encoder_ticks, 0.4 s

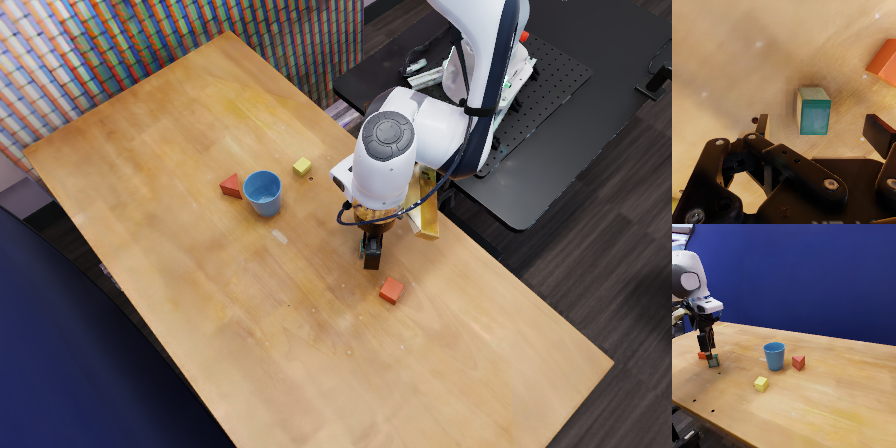R joints 9 19 6 -141 -7 161 67, 460 133 51, 0 -1 -100, 71 70 0, 88. Camera 747 368 861, -29 -34 -89, -75 66 -1
2149,2269,2122,448,1967,3877,2808,88

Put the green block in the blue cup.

2156,2289,2115,453,1963,3893,2819,48
